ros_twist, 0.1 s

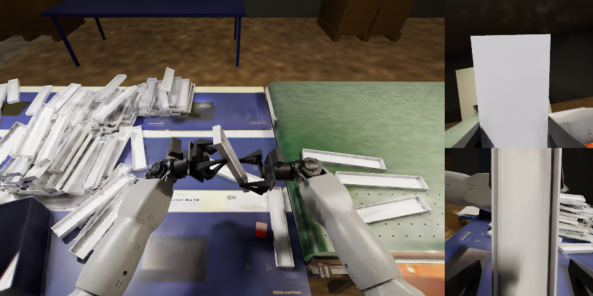R 566 -2 242, -6 100 4, 98 5 17, 81. L 546 58 357, -5 -86 51, -98 -5 -17, 55. Base. Camera 156 59 786, 69 0 -73, 0 -100 0

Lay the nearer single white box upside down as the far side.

right_twist: {linear: {x: 0.003, y: -0.026, z: 0.022}, angular: {x: 0.06, y: -0.03, z: 0.02}}
right_gripper: {position: 0.081}
left_twist: {linear: {x: 0.006, y: 0.002, z: -0.013}, angular: {x: 0.01, y: 0.02, z: 0.01}}
left_gripper: {position: 0.050}
cmd_vel: {linear: {x: 0.000, y: 0.000}, angular: {z: 0.00}}
